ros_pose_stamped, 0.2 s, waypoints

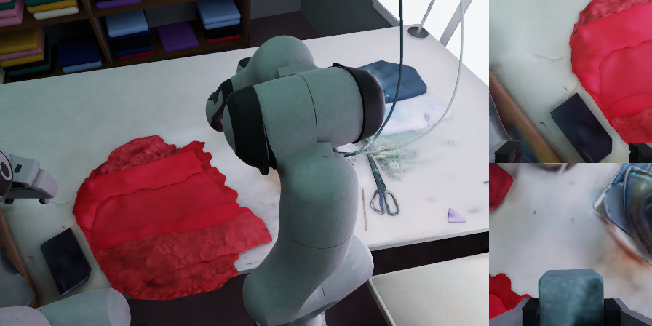R 509 -240 166, -1 1 -100, -65 -76 0, 44. L 373 383 235, -1 0 -100, -22 -97 0, 78. Camera -150 -72 979, 56 -13 -82, -22 -97 0
right_pose: {position: {x: 0.5093, y: -0.2401, z: 0.1662}, orientation: {x: -0.939, y: 0.345, z: 0.007, w: 0.005}}
right_gripper: {position: 0.0442}
left_pose: {position: {x: 0.3733, y: 0.3834, z: 0.2355}, orientation: {x: -0.994, y: 0.112, z: 0.003, w: 0.000}}
left_gripper: {position: 0.0780}

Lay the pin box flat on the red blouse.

right_pose: {position: {x: 0.4987, y: -0.2063, z: 0.1565}, orientation: {x: -0.933, y: 0.360, z: 0.002, w: -0.003}}
right_gripper: {position: 0.0326}
left_pose: {position: {x: 0.3729, y: 0.3836, z: 0.2359}, orientation: {x: -0.994, y: 0.110, z: 0.001, w: -0.004}}
